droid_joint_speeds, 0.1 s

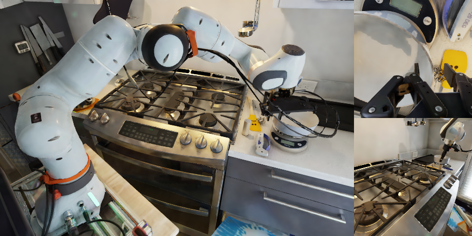R joints -19 53 -10 -70 27 135 -79, 747 -325 90, 29 4 -96, -59 80 -14, 45. Camera -70 -522 633, 58 57 -59, 68 -73 -3

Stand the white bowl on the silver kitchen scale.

[0.00, 0.00, 0.00, 0.00, 0.00, 0.00, 0.00, 0.49]
